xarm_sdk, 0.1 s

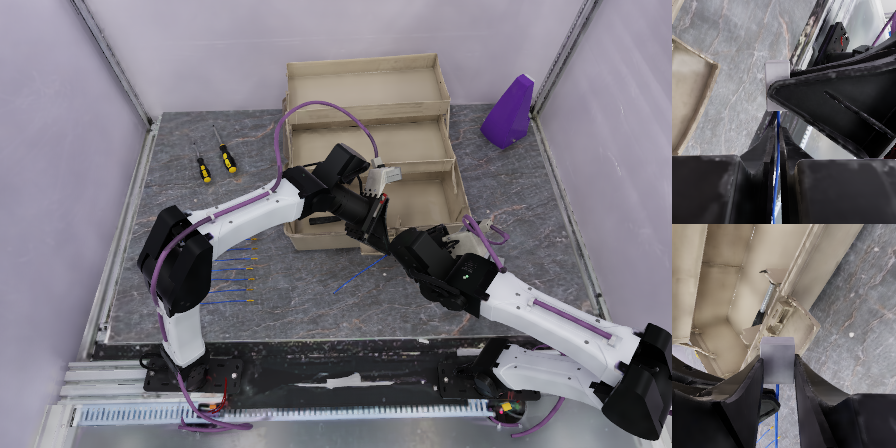R 236 -135 170, 79 -4 -61, -55 -46 -69, 24. L 229 -94 172, -14 -80 -59, -56 -43 71, 1. Camera -166 -18 943, 50 3 -86, 2 -100 -2
right.set_servo_cartesian([236.3, -135.0, 169.5, -131.2, -22.7, -74.0])
right.set_gripper_position(230)
left.set_servo_cartesian([228.5, -94.1, 172.3, 129.6, -22.6, -27.4])
left.set_gripper_position(13)

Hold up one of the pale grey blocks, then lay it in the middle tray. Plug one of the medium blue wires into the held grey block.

right.set_servo_cartesian([235.4, -131.9, 169.2, -130.9, -21.8, -73.5])
right.set_gripper_position(0)
left.set_servo_cartesian([229.5, -95.0, 173.4, 129.6, -23.3, -27.1])
left.set_gripper_position(0)
